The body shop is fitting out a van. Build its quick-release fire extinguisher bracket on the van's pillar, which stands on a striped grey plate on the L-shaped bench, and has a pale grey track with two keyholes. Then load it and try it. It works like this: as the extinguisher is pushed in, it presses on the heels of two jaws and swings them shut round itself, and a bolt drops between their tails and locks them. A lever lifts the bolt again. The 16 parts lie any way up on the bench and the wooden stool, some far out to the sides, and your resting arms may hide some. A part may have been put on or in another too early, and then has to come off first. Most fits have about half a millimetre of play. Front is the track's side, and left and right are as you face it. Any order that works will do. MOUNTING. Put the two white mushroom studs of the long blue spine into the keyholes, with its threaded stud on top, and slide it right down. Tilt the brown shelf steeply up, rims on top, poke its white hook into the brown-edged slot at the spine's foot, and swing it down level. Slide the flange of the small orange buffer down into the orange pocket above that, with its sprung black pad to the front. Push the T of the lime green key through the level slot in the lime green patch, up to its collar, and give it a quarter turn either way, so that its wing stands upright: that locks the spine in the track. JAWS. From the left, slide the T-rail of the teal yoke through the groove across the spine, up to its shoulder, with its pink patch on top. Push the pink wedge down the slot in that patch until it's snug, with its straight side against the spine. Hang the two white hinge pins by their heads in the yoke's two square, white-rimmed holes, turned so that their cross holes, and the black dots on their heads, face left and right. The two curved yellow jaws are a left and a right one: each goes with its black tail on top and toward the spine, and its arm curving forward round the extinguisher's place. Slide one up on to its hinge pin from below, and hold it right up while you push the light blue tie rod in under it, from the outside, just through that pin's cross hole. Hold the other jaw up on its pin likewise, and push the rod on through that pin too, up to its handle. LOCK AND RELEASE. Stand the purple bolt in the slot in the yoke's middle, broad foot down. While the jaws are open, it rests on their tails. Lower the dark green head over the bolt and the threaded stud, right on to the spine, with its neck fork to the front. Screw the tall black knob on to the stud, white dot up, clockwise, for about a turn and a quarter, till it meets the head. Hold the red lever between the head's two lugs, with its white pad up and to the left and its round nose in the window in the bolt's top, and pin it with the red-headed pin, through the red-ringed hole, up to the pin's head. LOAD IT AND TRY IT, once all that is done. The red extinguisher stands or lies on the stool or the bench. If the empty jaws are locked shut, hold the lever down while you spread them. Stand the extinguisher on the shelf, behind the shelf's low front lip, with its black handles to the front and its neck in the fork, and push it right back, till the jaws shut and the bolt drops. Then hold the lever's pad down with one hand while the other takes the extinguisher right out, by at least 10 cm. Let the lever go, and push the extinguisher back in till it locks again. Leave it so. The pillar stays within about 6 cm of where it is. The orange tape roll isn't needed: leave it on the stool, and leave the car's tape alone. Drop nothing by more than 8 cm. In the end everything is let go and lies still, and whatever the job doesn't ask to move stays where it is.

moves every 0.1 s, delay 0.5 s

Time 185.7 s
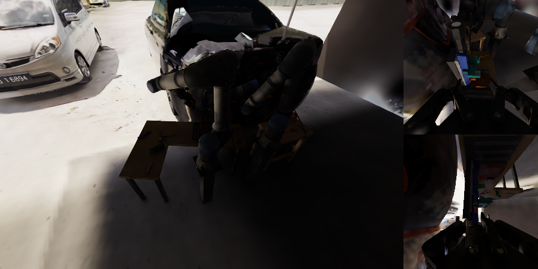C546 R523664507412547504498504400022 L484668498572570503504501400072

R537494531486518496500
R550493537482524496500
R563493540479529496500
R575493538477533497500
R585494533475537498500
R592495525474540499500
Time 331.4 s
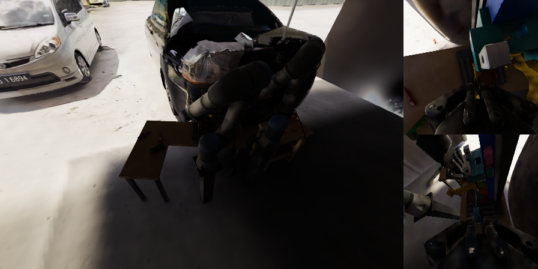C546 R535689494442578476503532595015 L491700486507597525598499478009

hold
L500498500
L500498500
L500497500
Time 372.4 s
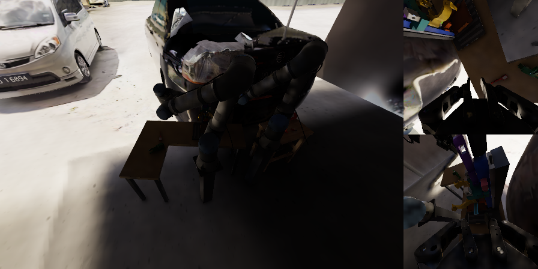C546 R527679498440576475502532595042 L435680478508591540463540416029

L468546445491474479500
L478539454492479483500
L485530465494485488500
L492518479496491493500
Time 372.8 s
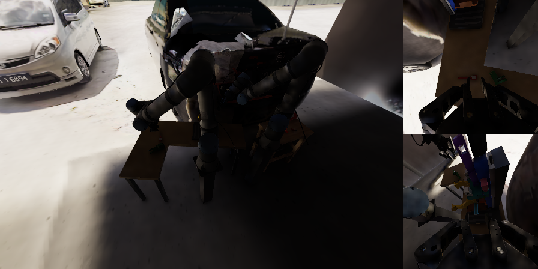C546 R527679498440576475502532595042 L408699456524592530522525406029

L497508491499496497500
L500502498
hold
hold
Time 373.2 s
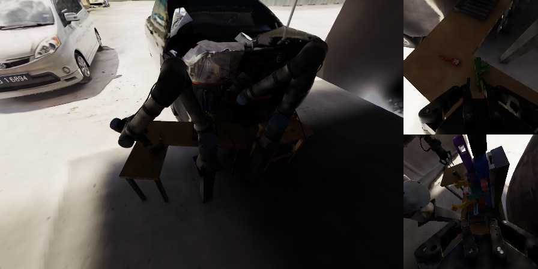C546 R527679498440576475502532595042 L397715437538588530555505416029

hold
L506513504
L517537512499500499500
L522546515
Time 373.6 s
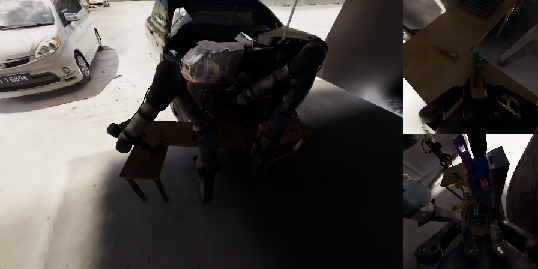C546 R527679498440576475502532595042 L396719433540587530559501420029

L515530510
L505509503
hold
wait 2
L500500500499500500471
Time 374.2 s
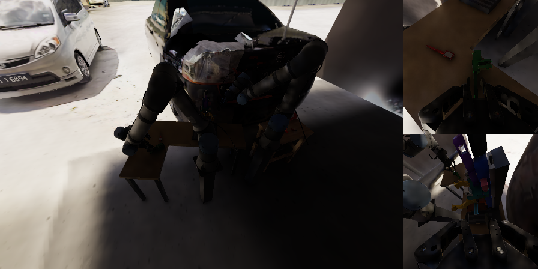C546 R527679498440576475502532595042 L401730437540587529559499420029

L500500500499500500471
L500500500499500500471
L499500500500500500487
L499500500500500500491
L500500500500500500491
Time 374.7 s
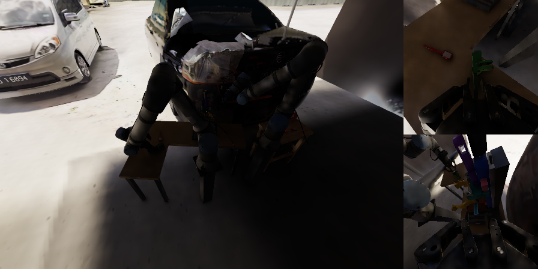C546 R527679498440576475502532595042 L401731437540587529559499420029

L500500500500500500491
hold
hold
hold
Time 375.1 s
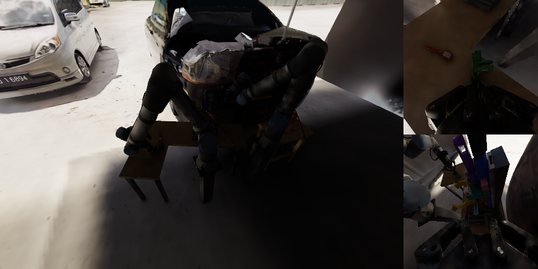C546 R527679498440576475502532595042 L401731437540587529559499420009

hold
L500488500
L500476500499500499491
L500466500
L500466501
L500478501
L499490500
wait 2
R500500500486517495500
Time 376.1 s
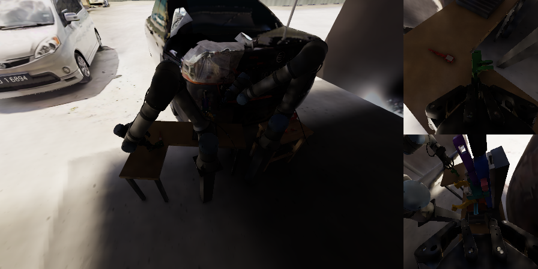C546 R527679498440576475502532595042 L402723437541587528559497420009

R500500500473534490500
R499500500463548485500
R499500500463547485500
R500501500463547485508
R500500501463547485508
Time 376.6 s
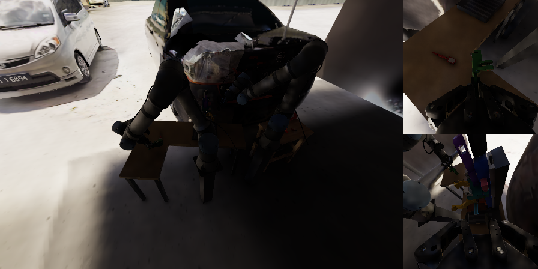C546 R527679498440576475506535594042 L402719437541587528559498420009

R500500500463547485507
R500500500463547485500
R500500500463547485500
R500500500463548485500
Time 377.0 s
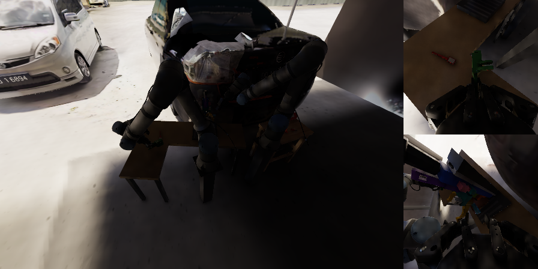C546 R527679498440576475556562555042 L402719437541587528559498420009

R500500500463548485500
R500500500464547485500
R500500500463546485500
R500500500463547485500
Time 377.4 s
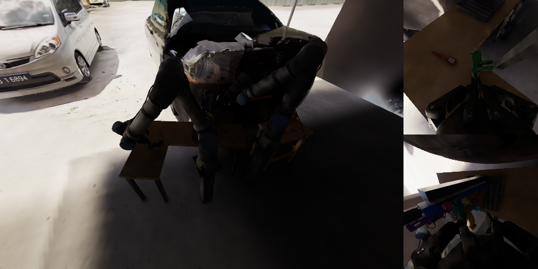C546 R527679498440576475580554473050 L402719437541587528559498420009

R500499500463548485500
R500499500463547485500
R500499500463547485500
R500500500463547485500
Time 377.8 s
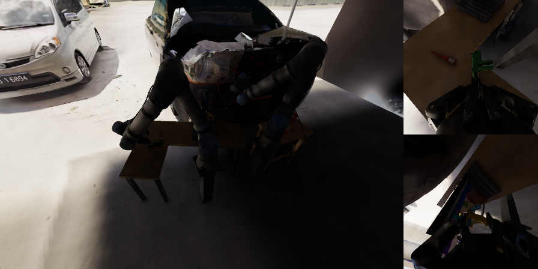C546 R527680498441577476551513415050 L402719437541587528559498420009

R500500500463547485500
R500499500464547485500
R500499499463547485500
R500499500463547485500
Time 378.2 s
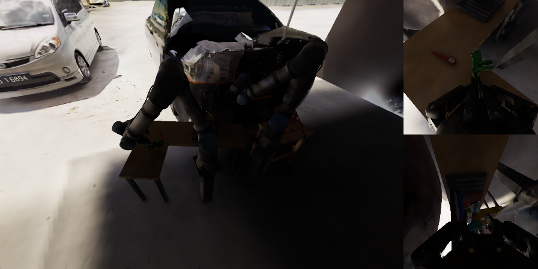C546 R527679498441577476500470405050 L402719437541587528559498420009

R499499500463547485500
R499500500463547485500
R499500500463547485500
R500500500463548485500
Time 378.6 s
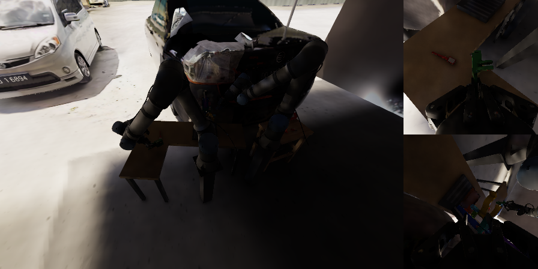C546 R527679498441577475437437454050 L402719437541587528559498420009

R496477502477535488500
R492454503490522490500
R489434504500511492500
R490435504499512491500
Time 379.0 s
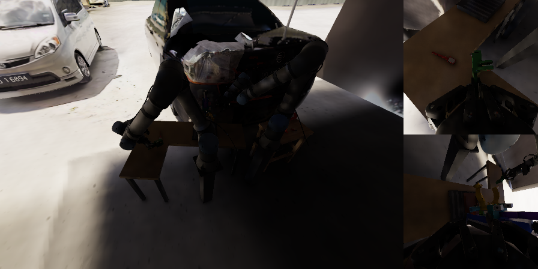C546 R527679498441576475419444519050 L402719437541587528559498420009

R490435504499512492500
R489435504499512492500
R489435504499512492500
R489435504499512491500
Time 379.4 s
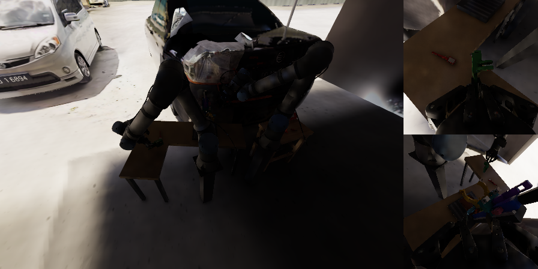C546 R525669499443579479430466563050 L402719437541587528559498420009

R488446504499514490500
R487457505498515489500
R491478503499511493500
R496491502499504497500
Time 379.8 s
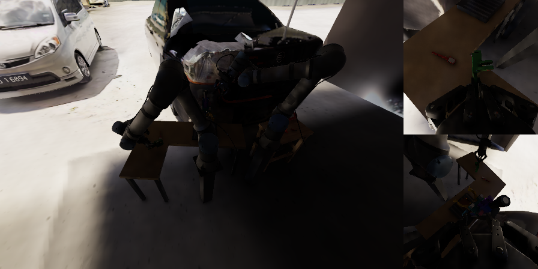C546 R522646501449585486437474573050 L402719437541587528559498420009

hold
hold
hold
R498501501500502498500
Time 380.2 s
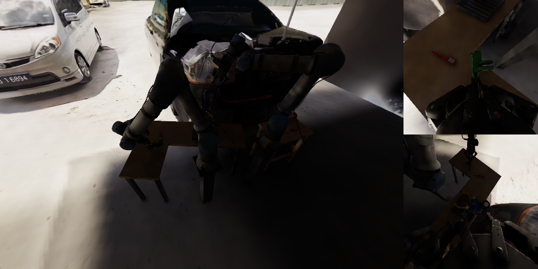C546 R517627502458591492448483584050 L402719437541587528559498420009

R493504503498507494500
R487508506496514489500
R482512508494521485500
R479515509495525481500
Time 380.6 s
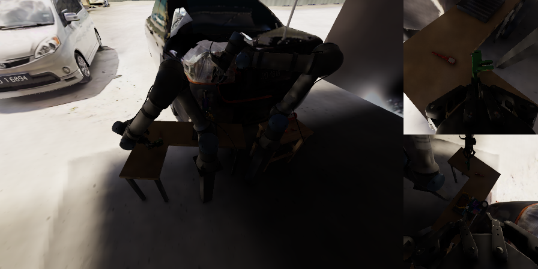C546 R517627502459591492449484585050 L402719437541587528559498420009

R477517508497526480500
R477516507499526480500
R480515506501523483500
R485511505502519486500
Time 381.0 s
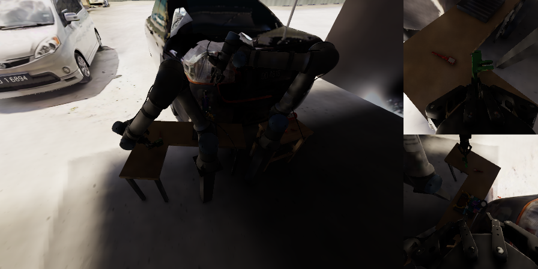C546 R514628504467594494458491590050 L402719437541587528559498420009

R491508503502512491500
R496503501501506496500
R498501500
hold
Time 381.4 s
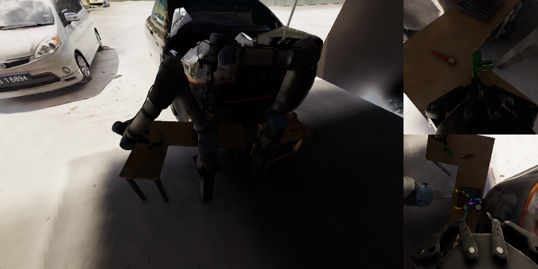C546 R506634507489599498488501599050 L402719437541587528559498420009

hold
hold
hold
R500511500500499500500
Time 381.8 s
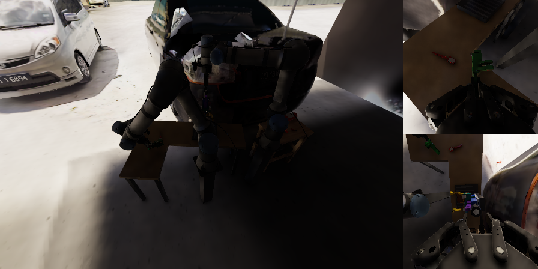C546 R503637508500600501503499600050 L402719437541587528559498420009

R500531500500497500500
R501540499500496500500
R501527499
R500508499
R500500500
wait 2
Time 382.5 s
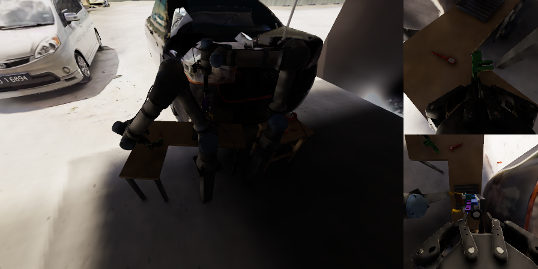C546 R503643508499600501501499600050 L402719437541587528559498420009

hold
R500500500500500500460
R500500500500500500460
R500500500500500500460
R500500500500500500466
R500500500500500500467
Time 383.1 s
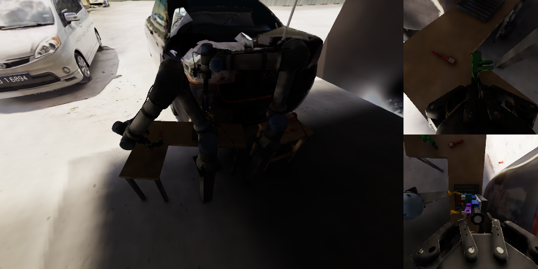C546 R503647507499600501500499600050 L402719437541587528559498420009

R500500500500500500467
hold
hold
hold
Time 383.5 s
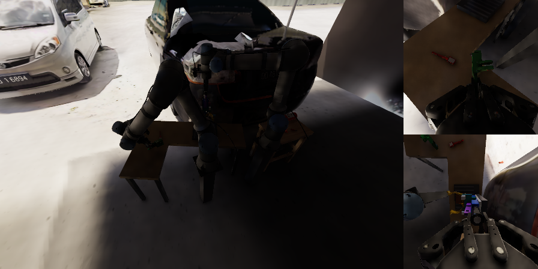C546 R503647507499600501500499600033 L402719437541587528559498420009

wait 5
R500500500500477499490
R500500500500454499490
R500500500500437499490
R500500500500439500490
R500500500500500500490
R500500500500500500490
R500500500500510500490
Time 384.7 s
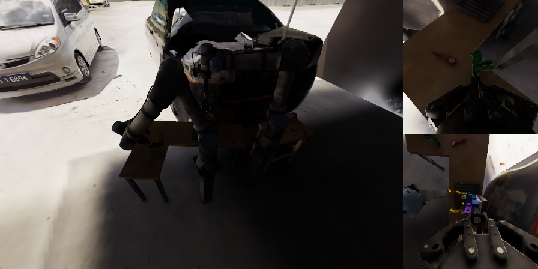C546 R503647508500600501484499599033 L402719437541587528559498420009

R500500500500491500490
hold
hold
hold
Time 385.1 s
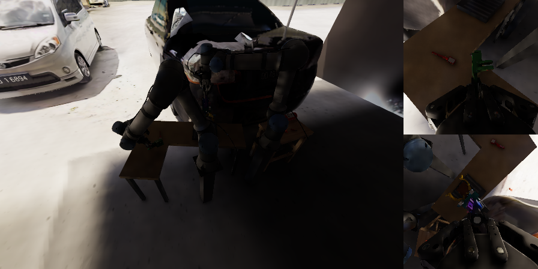C546 R503647508500600500439500579033 L402719437541587528559498420009

R500499500
hold
R500499500500492500490
R500499500500484500490
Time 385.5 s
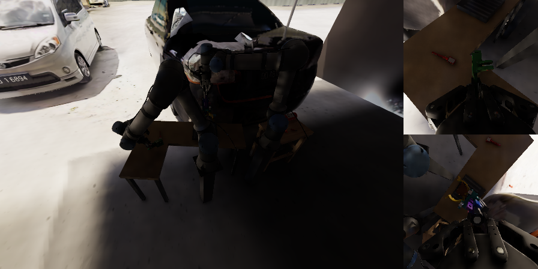C546 R503647508500600500439500579033 L402719437541587528559498420009

R500499500500478500490
R500500500500500500490
R500500500500500500490
hold
R500500500500494500490
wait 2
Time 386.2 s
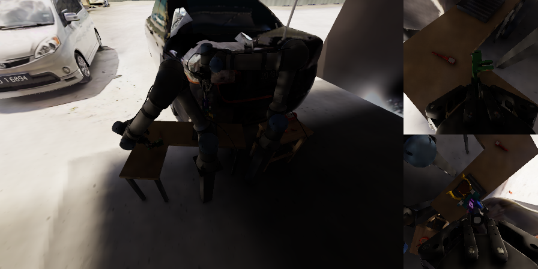C546 R503647508500600500427500568033 L402719437541587528559498420009

R500500500500508500490
R500500500500516500490
R500500500500522500490
R500500500500522500490
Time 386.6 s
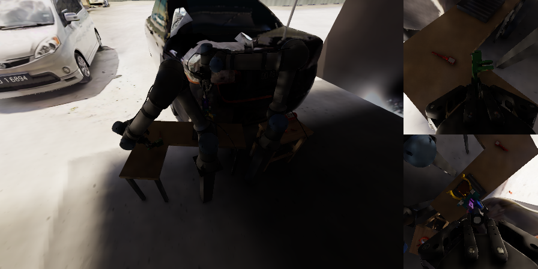C546 R503647508500600500427500569033 L402719437541587528559498420009

R500500500500522500490
R500500500500522500490
R500500500500522500490
R500500500500522500490
R500499500500514500490
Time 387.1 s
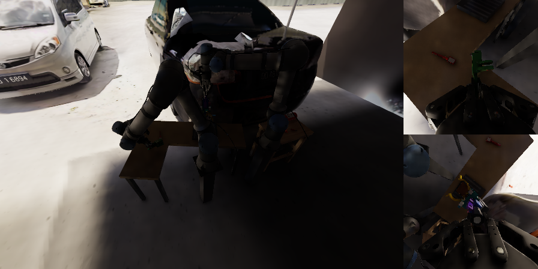C546 R503647508500600500442500581033 L402719437541587528559498420009

R499499500500506500490
R499498500
R499498500
R500497500
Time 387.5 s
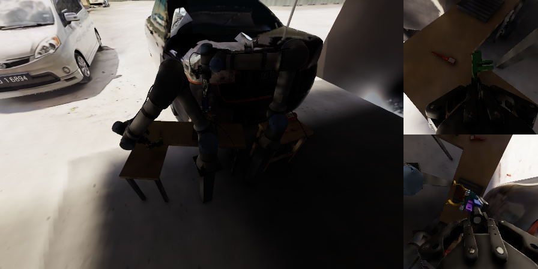C546 R503647508500600501470500595033 L402719437541587528559498420009

R500497500
R500497500
R500500500
hold
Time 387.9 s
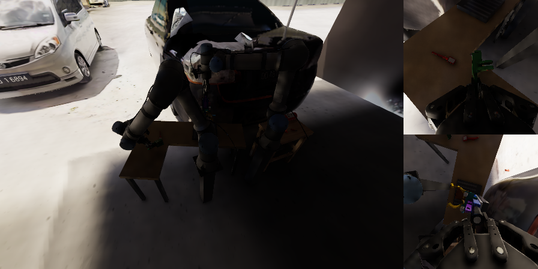C546 R503647508500600500475500597033 L402719437541587528559498420009

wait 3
R500498500
hold
R500498500500492500490
R500498500500484500490
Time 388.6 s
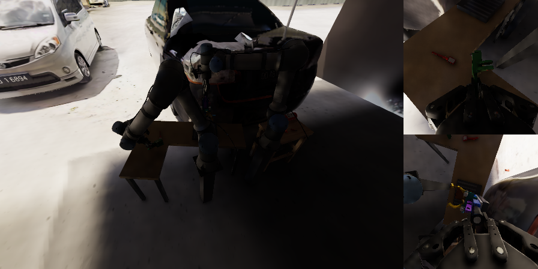C546 R503647508500600500475500597033 L402719437541587528559498420009

R500498500500478500490
R500500500500500500490
R500500500500500500490
hold
R500500500500494500490
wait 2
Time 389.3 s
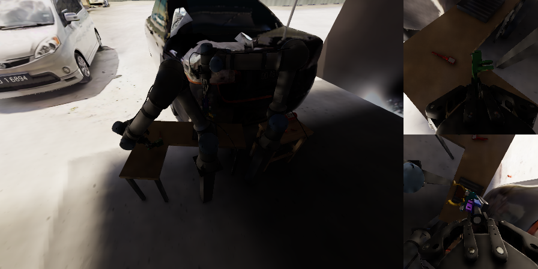C546 R503647508501600500459500591033 L402719437541587528559498420009

hold
R500500500500508500490
R500500500500516500490
R500501500500522500490
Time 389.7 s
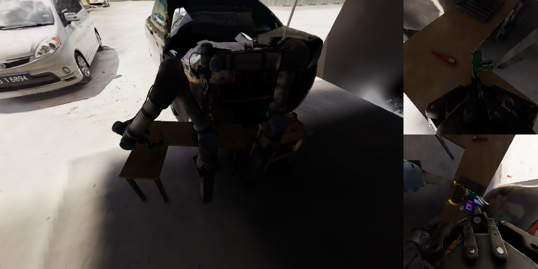C546 R503647508500600500460500592033 L402719437541587528559498420009

R500501500500522500490
R500501500500523500490
R500501500500523500490
R500501500500514500490
R500501500500506500490
hold
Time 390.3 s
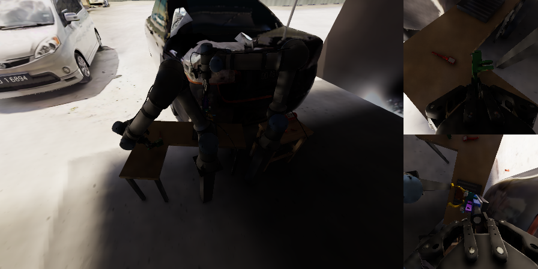C546 R503647507500600500478500598033 L402719437541587528559498420009

R500499501
hold
R500498501
R500498500
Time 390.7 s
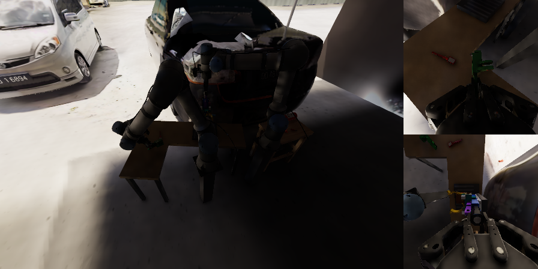C546 R503647507500600500501500600033 L402719437541587528559498420009

R500497500
R500497500
R500497500
R500500500
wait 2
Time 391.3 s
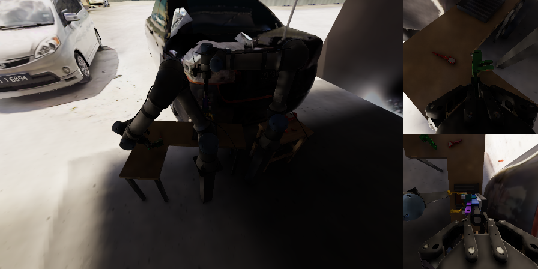C546 R503646507500600500502500600033 L402719437541587528559498420009

hold
hold
R500499500500492500490
R500499500500484500490
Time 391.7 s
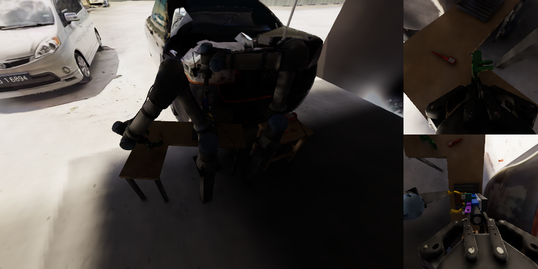C546 R504646507500600500502500600033 L402719437541587528559498420009

R500499500500478500490
R500499500500478500490
R500499500500478500490
R500499500500478500490
R500499500500478499490
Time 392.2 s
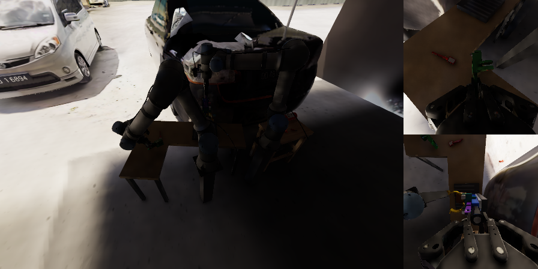C546 R504646507500600500497500600033 L402719437541587528559498420009

R500499500500478499490
R500499500500478500490
R500499499499478500490
R500499499499478500490
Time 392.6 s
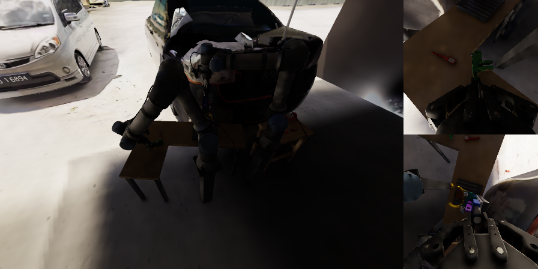C546 R504646507500600500469500595033 L402719437541587528559498420009

R500499499500478500490
R500499499500478500490
R500499499500477500490
R500498499499477500490
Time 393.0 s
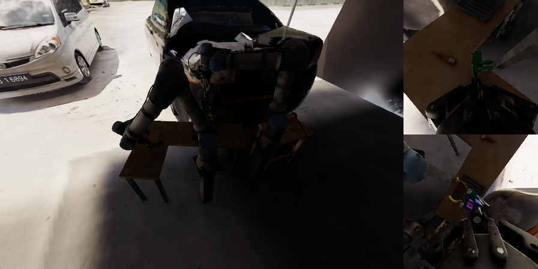C546 R504646508501600501444500583033 L402719437541587528559498420009

R500498499499478500490
R500498499499478500490
R500498499500478500490
R500499499500478500490
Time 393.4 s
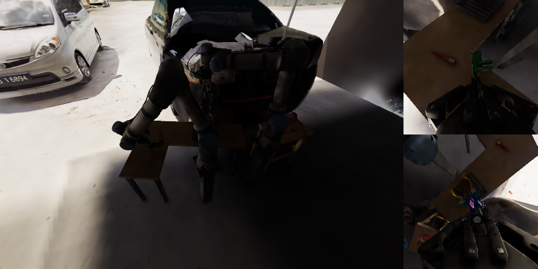C546 R504646508501600501421500562033 L402719437541587528559498420009

R500499499500478500490
R500498499500478500490
R500498499500478500490
R500498499500478500490
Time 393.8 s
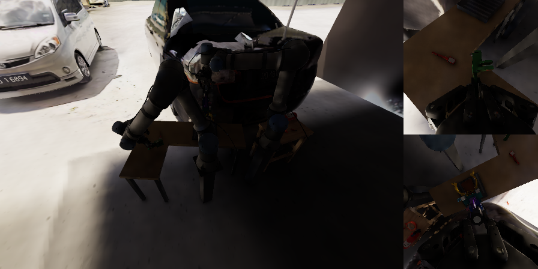C546 R504646508501600500409501541033 L402719437541587528559498420009

R500498499499478500490
R500498499499478500490
R500498499499478500490
R500499499500478500490
